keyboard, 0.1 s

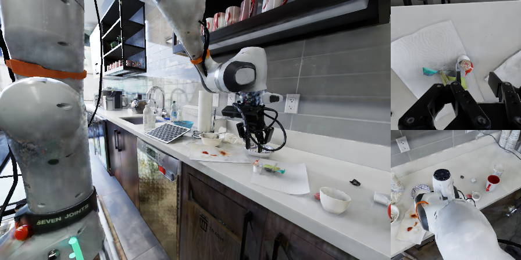R 230 188 578, 17 98 10, -61 2 79, 47. Camera 289, 1 21 98, 100 -3 0

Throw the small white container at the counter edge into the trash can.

> d2 w1
